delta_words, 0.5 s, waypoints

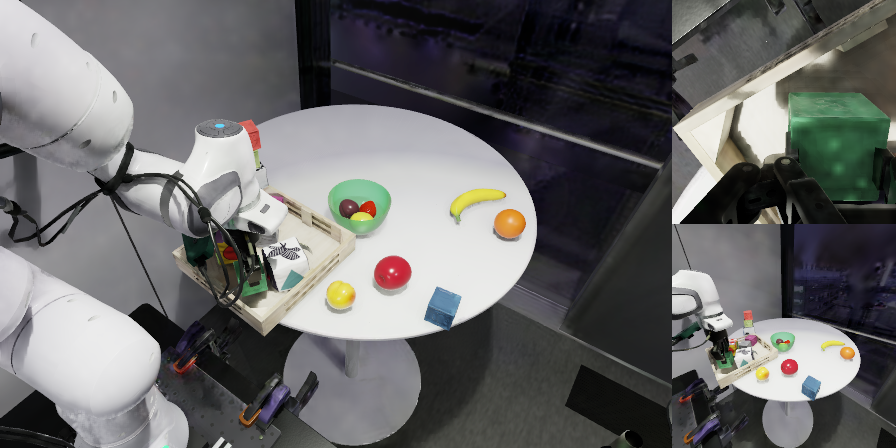R -170 700 565, 0 100 0, -35 0 94, 45. Camera 773, 0 70 71, 100 0 0

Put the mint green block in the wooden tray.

R down 26 away 6 tipaway 0 close 39
